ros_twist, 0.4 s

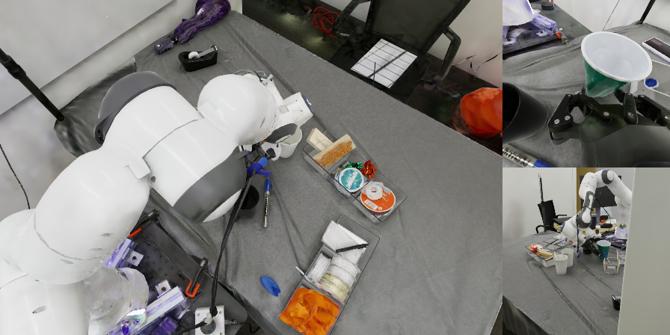R 457 81 58, -62 47 -63, 59 81 2, 68. Camera 182 -291 894, 35 29 -89, 64 -77 0

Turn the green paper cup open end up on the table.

twist: {linear: {x: 0.001, y: 0.001, z: -0.015}, angular: {x: 0.06, y: -0.04, z: -0.01}}
gripper: {position: 0.068}
